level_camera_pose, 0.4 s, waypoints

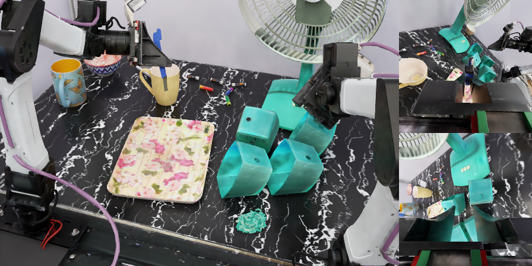R 249 556 814, 8 55 83, 78 49 -40, 48. L -78 508 947, 97 15 20, 25 -50 -83, 11. Camera 714, 0 61 79, 100 0 0
R562639454508555583578549460048 L480627487597515520525450417011

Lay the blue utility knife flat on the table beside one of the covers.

R561634454514537592588538471048 L495626482598517508514459410000
